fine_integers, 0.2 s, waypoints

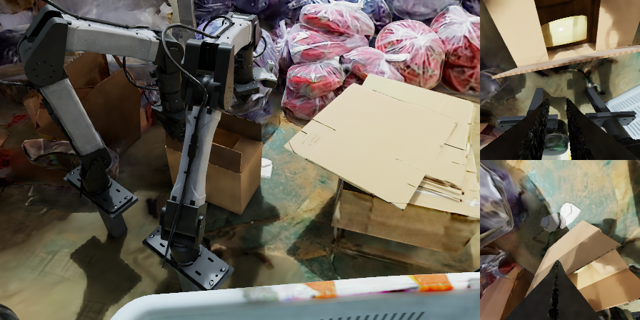R 438 22 289, 8 6 -99, -54 -84 -9, 0. L 209 64 290, -8 -7 -99, 3 -100 6, 27. Camera -252 -512 929, 55 44 -71, 62 -79 0
43750,2213,28943,-29392,8638,-992,0,20864,6356,29033,30726,458,-1273,2671

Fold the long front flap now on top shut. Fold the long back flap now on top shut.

43595,2147,25492,-29203,8891,-346,0,22456,6195,26160,30612,1299,-943,0
